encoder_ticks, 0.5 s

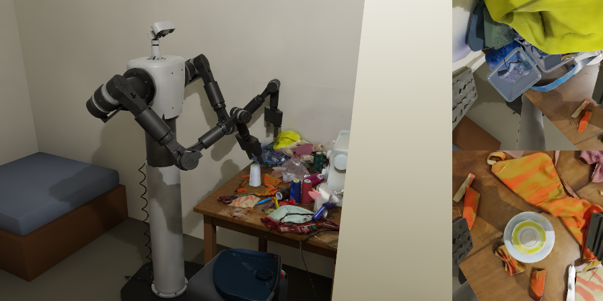R joints -52 102 47 -83 20 92 -1, 485 82 145, 27 34 -90, 79 -62 0, 79. L joints -119 -102 93 -108 16 139 -39, 477 434 179, -3 2 -100, 68 -73 -3, 80. Camera 996 -1736 878, -32 88 -34, 94 35 0
1453,3204,2583,1101,2280,3094,2037,79,694,882,3101,818,2224,3628,1599,80

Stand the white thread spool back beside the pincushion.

1452,3189,2554,1130,2296,3049,2048,80,694,882,3101,818,2224,3628,1599,80
